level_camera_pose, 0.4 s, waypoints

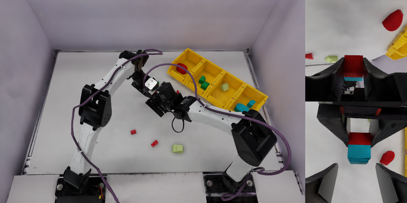R 50 844 496, -36 67 64, 65 -32 69, 66. L 19 851 535, 42 91 -6, 69 -27 67, 31. Camera 952, 1 86 51, 100 -1 0
R513711374464567564565468569066 L505713384542591494569473567031

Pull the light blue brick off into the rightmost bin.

R511708376464564568568468566066 L506712384545589494569470566000
